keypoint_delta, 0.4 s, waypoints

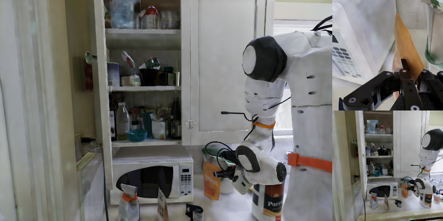R 265 424 817, -42 44 80, 91 15 39, 6. Camera 611, 0 10 100, 100 1 0

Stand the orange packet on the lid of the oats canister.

R561384439469501473455499475
